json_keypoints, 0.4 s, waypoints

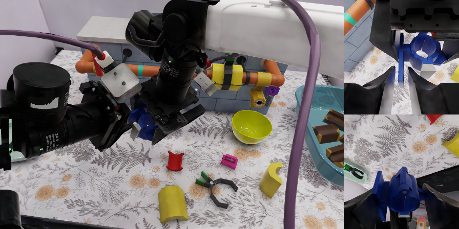R 211 75 169, 18 19 -96, -67 -69 -26, 68. L 206 118 187, 77 -55 -33, -64 -71 -30, 22. Camera -113 2 519, 72 5 -69, 11 -99 4
{"right": {"points": [188.6, 52.2, 284.7, 240.4, 105.2, 180.6, 181.1, 44.6, 157.3]}, "left": {"points": [113.6, 183.5, 227.0, 192.2, 102.8, 180.7, 219.0, 132.6, 193.5]}}

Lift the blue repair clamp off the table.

{"right": {"points": [188.8, 52.4, 284.8, 227.0, 91.6, 175.4, 194.9, 58.9, 162.8]}, "left": {"points": [112.4, 183.4, 228.5, 191.2, 101.6, 184.4, 218.1, 131.5, 197.0]}}
